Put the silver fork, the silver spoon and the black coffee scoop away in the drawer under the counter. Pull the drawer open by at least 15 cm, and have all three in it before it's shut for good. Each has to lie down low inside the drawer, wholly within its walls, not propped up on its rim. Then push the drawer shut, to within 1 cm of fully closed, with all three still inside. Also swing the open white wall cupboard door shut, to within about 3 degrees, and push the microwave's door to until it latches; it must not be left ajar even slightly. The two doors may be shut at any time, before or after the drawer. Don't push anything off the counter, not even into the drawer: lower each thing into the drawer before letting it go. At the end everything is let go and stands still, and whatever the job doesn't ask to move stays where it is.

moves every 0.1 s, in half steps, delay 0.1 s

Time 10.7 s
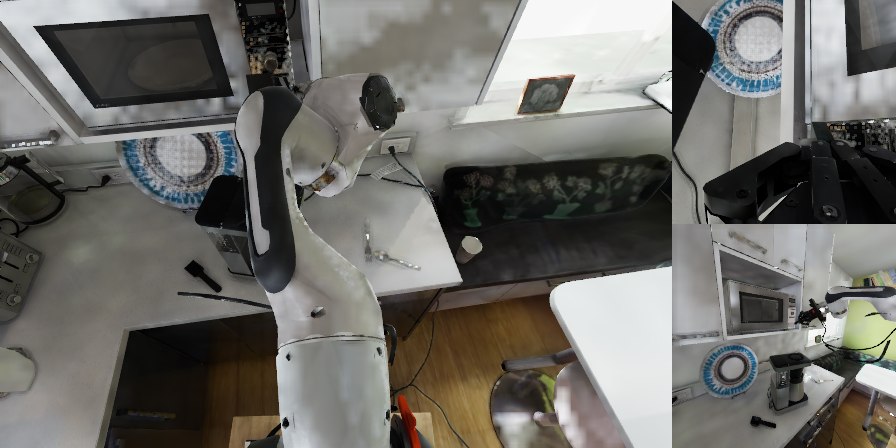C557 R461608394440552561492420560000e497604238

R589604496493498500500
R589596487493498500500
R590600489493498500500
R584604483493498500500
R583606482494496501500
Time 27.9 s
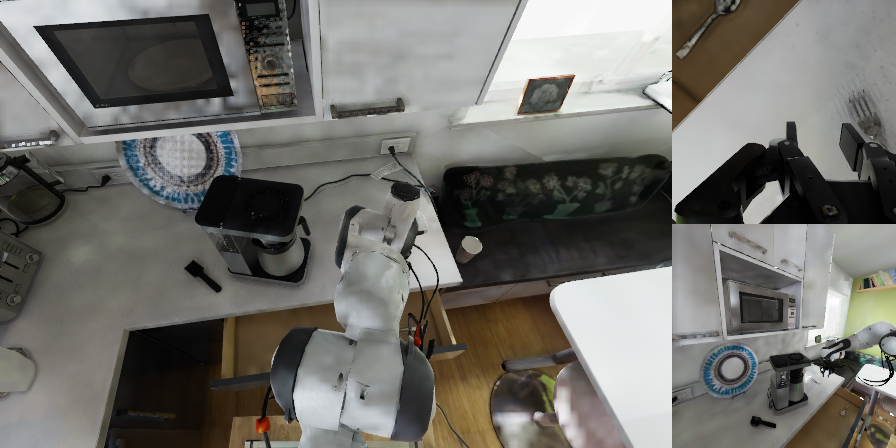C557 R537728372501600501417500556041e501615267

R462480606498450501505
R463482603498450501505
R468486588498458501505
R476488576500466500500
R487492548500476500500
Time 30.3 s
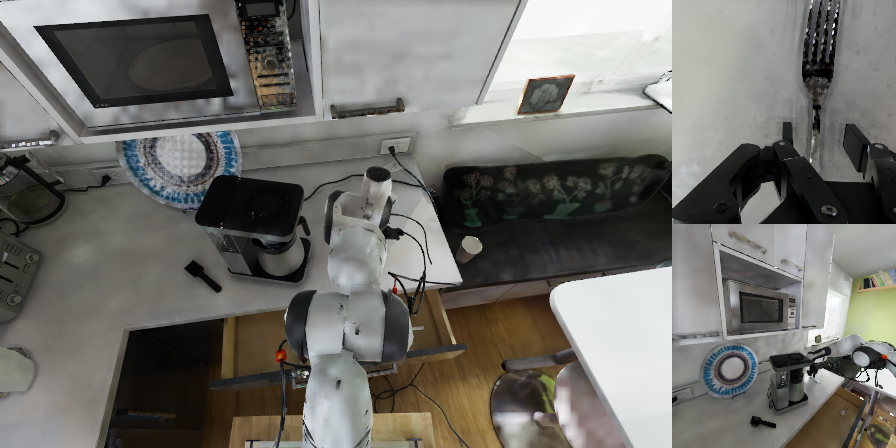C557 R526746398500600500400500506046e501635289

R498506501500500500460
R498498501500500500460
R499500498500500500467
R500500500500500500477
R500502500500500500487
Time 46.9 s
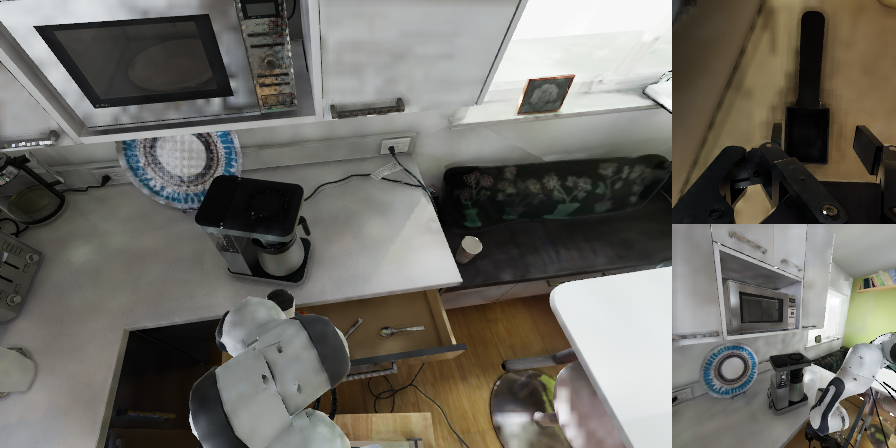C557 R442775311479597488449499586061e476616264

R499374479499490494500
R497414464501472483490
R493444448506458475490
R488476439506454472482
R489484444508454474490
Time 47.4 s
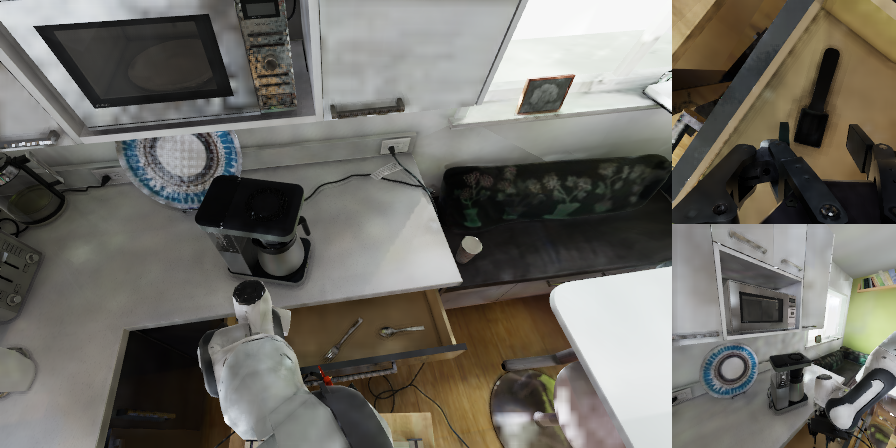C557 R439751302494599487430505571050e486605239

R493492448505454474483
R493494448508454474491
R491494444508454474483
R492492446508454474491
R491492447508456474484
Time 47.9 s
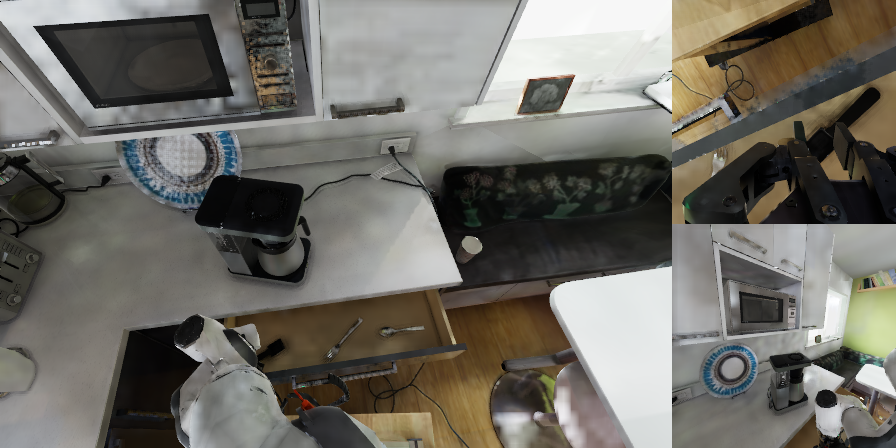C557 R436749288522598496408522534025e485604232

R488494451508454474491
R490504450508454474480
R488512451508454474487
R490550464507466481490
R492578476509478488500
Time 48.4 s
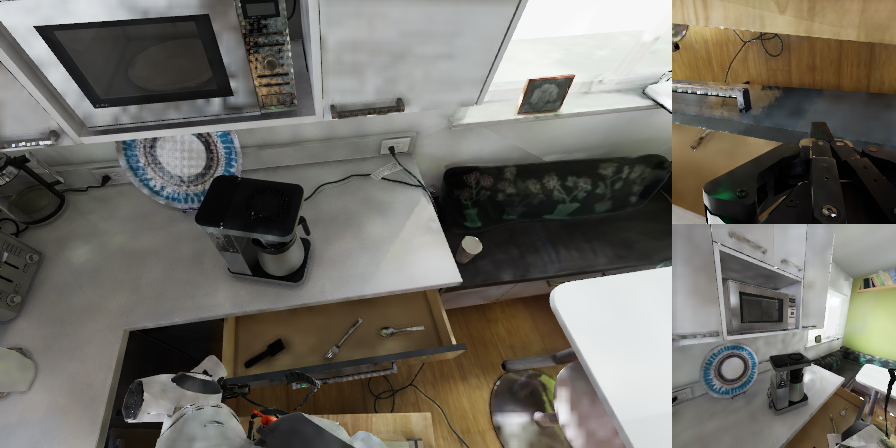C557 R433750274541590515409542496000e481605231

R497590495505490497500
R496580505
R496546524506498501500
R496530528507498500500
R492512533507498500500
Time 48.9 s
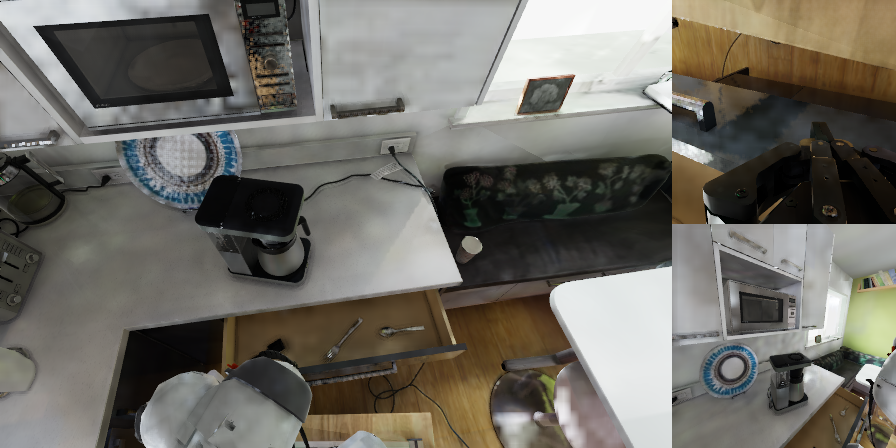C557 R433768274543587522412546491000e467611246

R494506536506498501500
R491504562514498500500
R487502586522496501500
R482502619529494501500
R480502630532492502500
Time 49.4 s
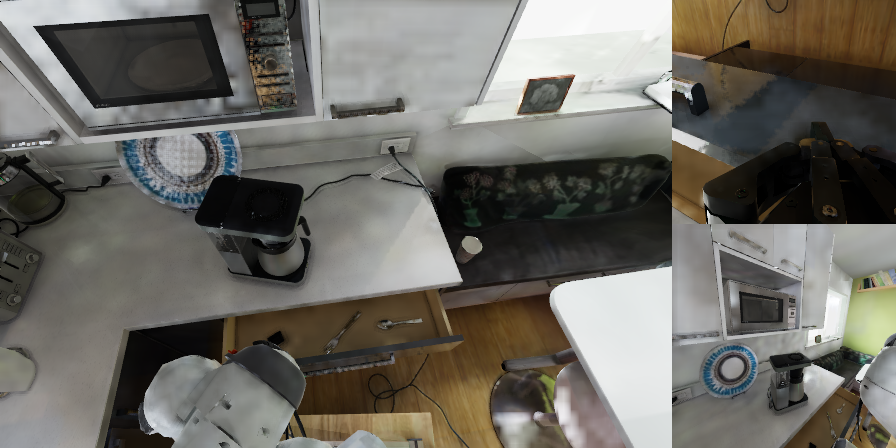C557 R431770289542584534412546494000e464614251

R480502628533492501500
R481502620533492501500
R481502610530492503500
R483502605527492502500
R486502584522494501500
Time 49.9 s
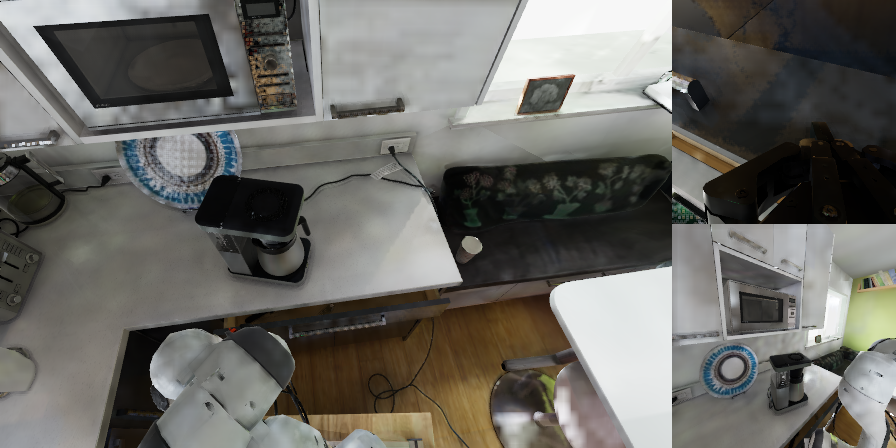C557 R426770319538572558411546501000e457621259

R487502567517496501500
R491502539510498501500
R494500525506498501500
R495498519
R495498519
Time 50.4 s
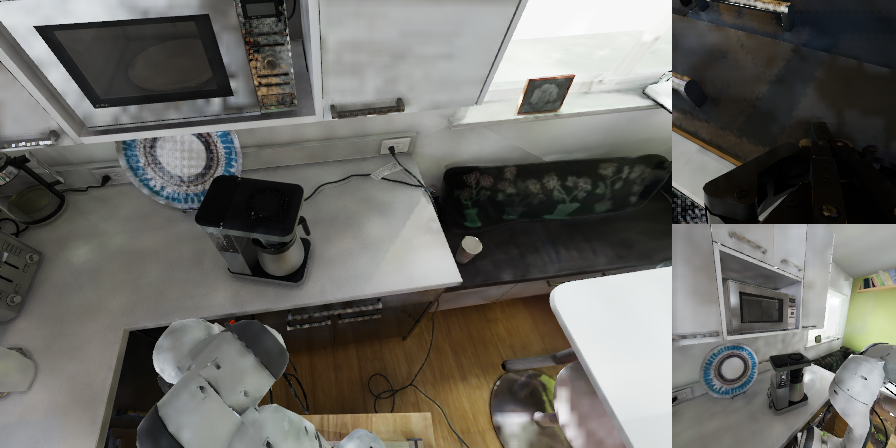C557 R425771332537565566411546504000e454625263

R495498522
R495498519
R496498512
R497500507
R498500504
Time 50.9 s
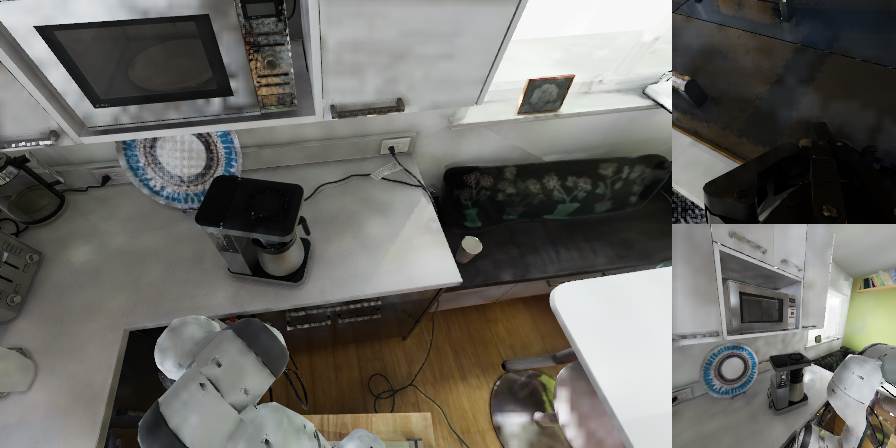C557 R424770335537565567411546504000e454626264

R498500504
R498500504
R498500504
R498500504
R498500504
R495490492500500500514
R493480478500500500508
R490456445500500500527
R492440418500500500518
R493438417500500500533
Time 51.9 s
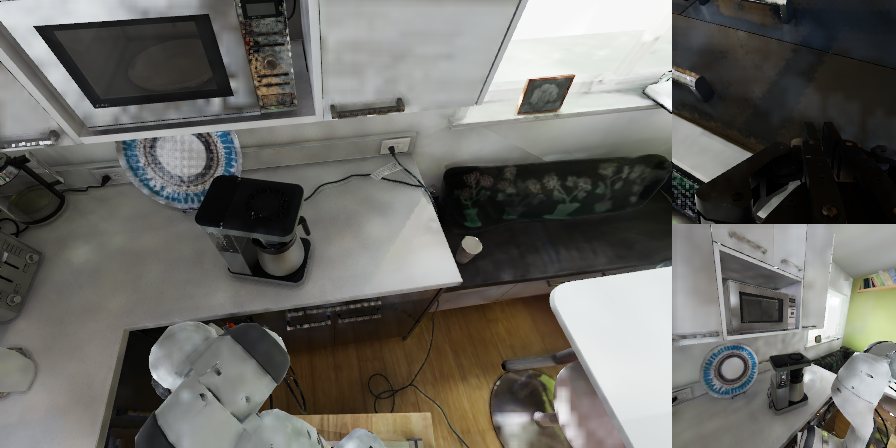C557 R422765328536565567411545504016e456623260

R496450432500502500524
R500472458499502498519
R499482472499500498509
R500492486
R503498493
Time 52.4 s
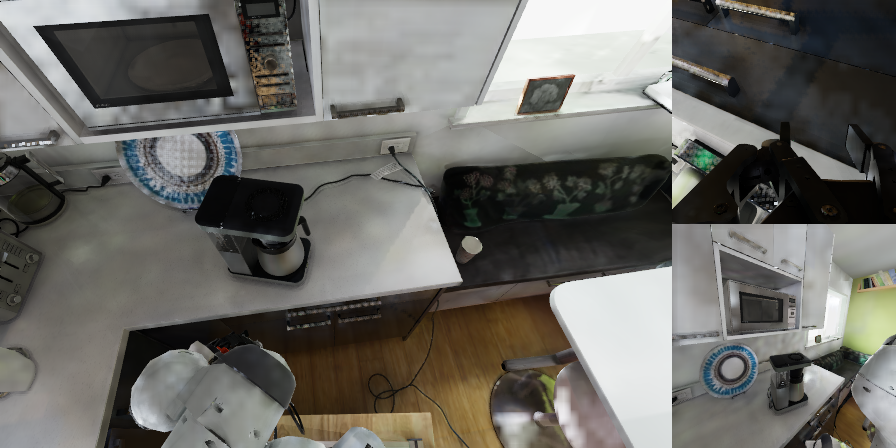C557 R420755316536565567411546504050e461615250

R504502495
R502502496
hold
hold
hold
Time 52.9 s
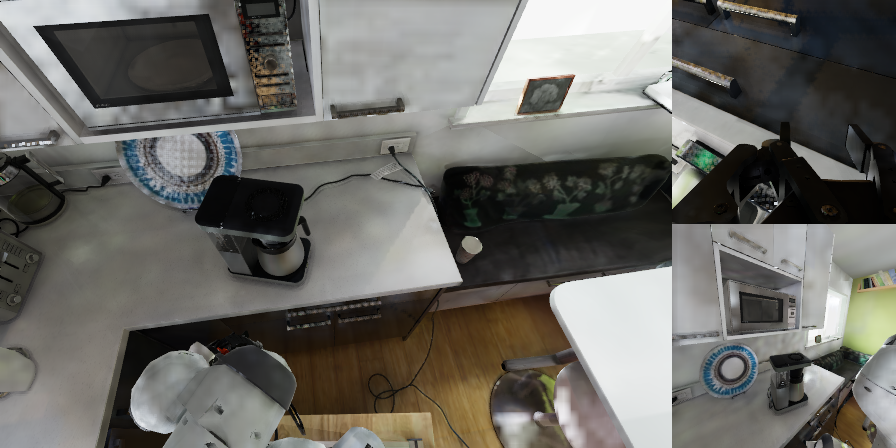C557 R420756316536565567411546504050e461615250

hold
hold
hold
hold
hold
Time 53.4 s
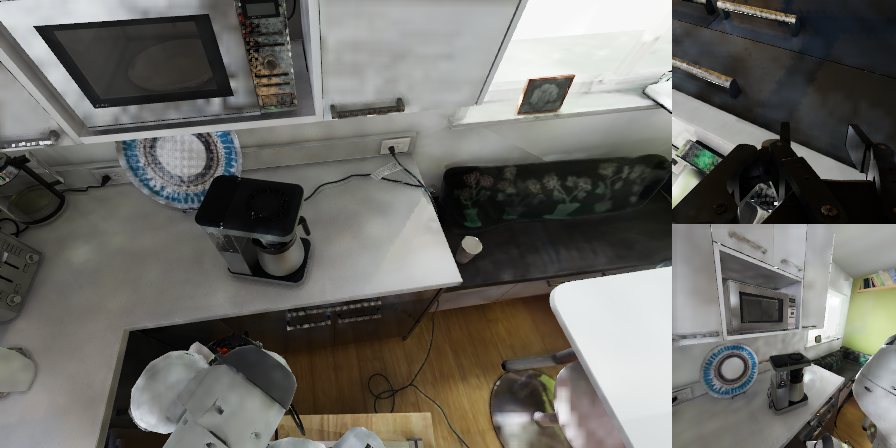C557 R420755315536565567411546504050e461615250

hold
hold
hold
hold
hold
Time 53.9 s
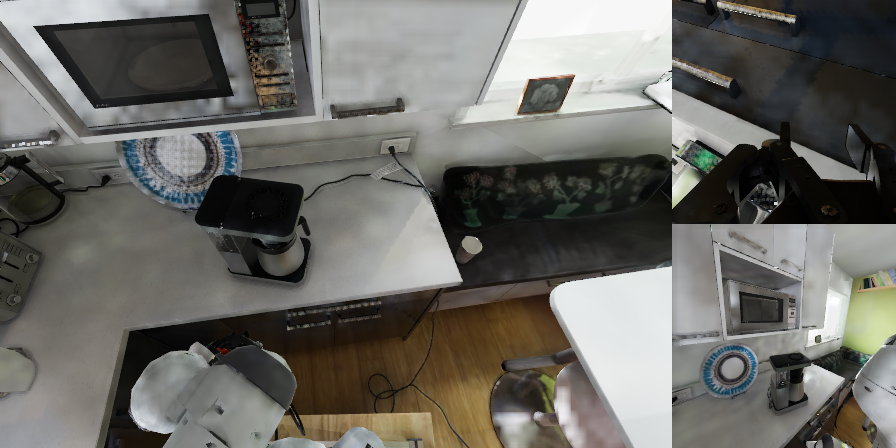C557 R420755315536565567411546504050e461615250

done
